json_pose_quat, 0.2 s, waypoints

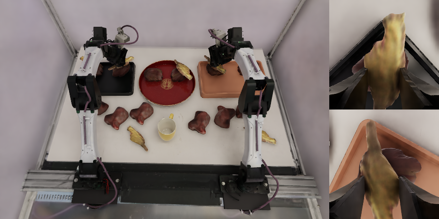R 593 -225 98, 56 35 -75, 51 -86 -2, 46. L 603 269 83, 52 -44 -74, -65 -76 -1, 41. Camera -179 12 939, 50 2 -87, 3 -100 -1
{"right": {"position": [0.593, -0.225, 0.098], "rotation": [0.102, -0.905, -0.243, -0.335], "gripper": 0.046}, "left": {"position": [0.603, 0.269, 0.083], "rotation": [0.123, 0.874, -0.324, 0.340], "gripper": 0.041}}

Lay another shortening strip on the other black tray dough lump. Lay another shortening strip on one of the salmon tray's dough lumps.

{"right": {"position": [0.602, -0.220, 0.108], "rotation": [0.094, -0.901, -0.243, -0.347], "gripper": 0.044}, "left": {"position": [0.603, 0.267, 0.087], "rotation": [0.146, 0.860, -0.345, 0.346], "gripper": 0.040}}
